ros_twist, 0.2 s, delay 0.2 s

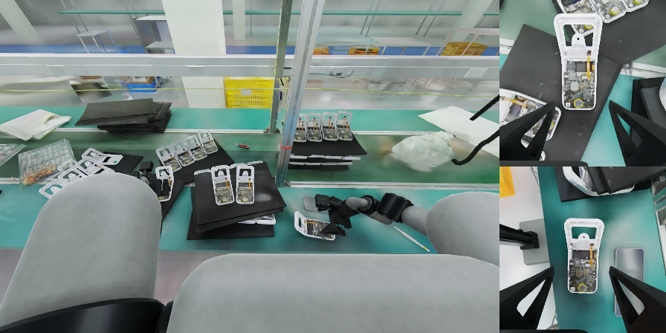R 381 -216 84, 7 47 -88, 99 -16 0, 89. L 521 450 78, 52 1 -86, 14 -99 7, 88. Base. Camera 65 57 702, 70 0 -72, 0 -100 0

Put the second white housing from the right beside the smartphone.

right_twist: {linear: {x: -0.002, y: -0.001, z: 0.022}, angular: {x: 0.00, y: 0.00, z: 0.00}}
right_gripper: {position: 0.090}
left_twist: {linear: {x: 0.000, y: 0.000, z: 0.000}, angular: {x: 0.00, y: 0.00, z: 0.00}}
left_gripper: {position: 0.090}
cmd_vel: {linear: {x: 0.000, y: 0.000}, angular: {z: 0.00}}
